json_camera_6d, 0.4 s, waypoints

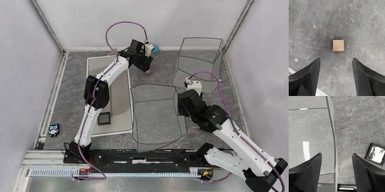R 195 49 840, -2 -31 95, 100 -5 0, 53. L 2 -188 1112, 49 -8 87, 72 60 -35, 54. Camera 966, -1 -49 -87
{"right": {"position": [0.195, 0.049, 0.840], "rotation": [-0.046, -0.950, -0.310, 0.999, -0.049, 0.002], "gripper": 0.053}, "left": {"position": [0.002, -0.188, 1.112], "rotation": [0.498, -0.793, -0.350, 0.717, 0.604, -0.347], "gripper": 0.054}}

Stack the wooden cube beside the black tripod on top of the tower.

{"right": {"position": [0.195, 0.049, 0.840], "rotation": [-0.045, -0.950, -0.310, 0.999, -0.048, 0.002], "gripper": 0.054}, "left": {"position": [0.019, -0.167, 1.170], "rotation": [0.491, -0.799, -0.348, 0.725, 0.596, -0.345], "gripper": 0.054}}
